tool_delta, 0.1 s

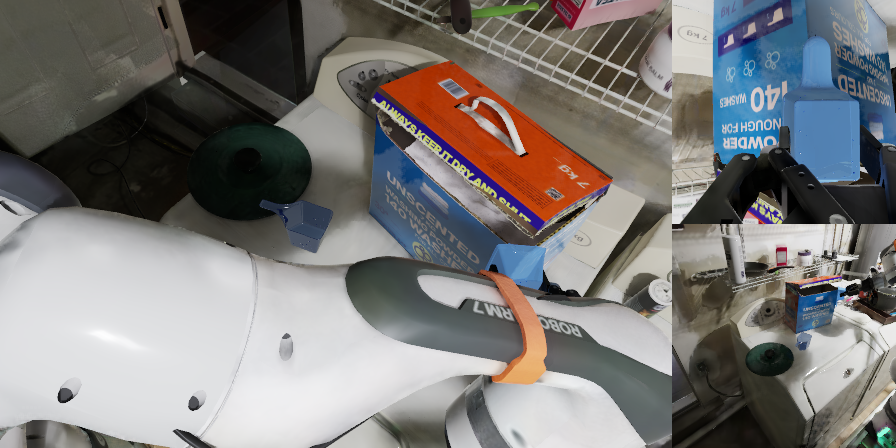R 230 580 287, 6 44 89, -100 -2 8, 56. Camera 801, 0 85 53, 100 0 0

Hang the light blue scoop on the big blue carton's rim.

R507492506501501498460
